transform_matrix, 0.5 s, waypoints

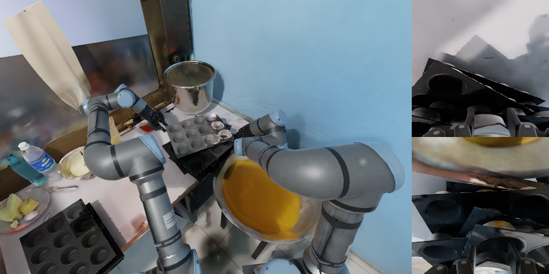R 642 -189 158, 36 53 -77, -83 56 1, 40. L 767 185 161, -18 -62 -76, 96 -27 -1, 40. Camera -61 -4 952, 68 -4 -73, -8 -100 -3
right matrix: -0.434 -0.827 0.358 0.642 -0.631 0.563 0.534 -0.189 -0.643 0.006 -0.766 0.158; gripper: 0.040
left matrix: 0.197 0.964 -0.180 0.767 0.737 -0.266 -0.622 0.185 -0.647 -0.010 -0.762 0.161; gripper: 0.040

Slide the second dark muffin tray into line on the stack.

right matrix: -0.428 -0.829 0.359 0.643 -0.633 0.559 0.535 -0.188 -0.645 0.001 -0.764 0.162
left matrix: 0.200 0.963 -0.179 0.765 0.737 -0.268 -0.620 0.184 -0.646 -0.008 -0.764 0.165
